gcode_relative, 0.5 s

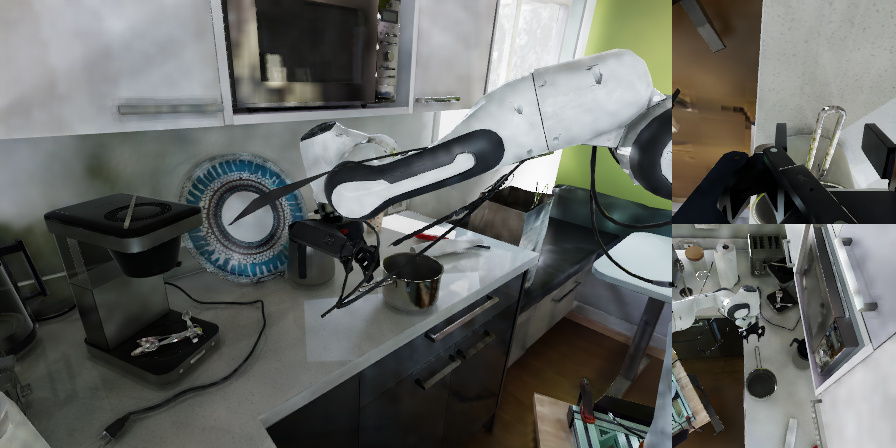R 575 -109 171, -14 -27 -95, 93 -36 -3, 58. Camera 323 539 561, 40 -84 -36, -90 -43 0

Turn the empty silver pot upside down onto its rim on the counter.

G91 G1 X3.9 Y-9.8 Z-2.8 A-2.7 B-0.1 C-0.6 S58.7
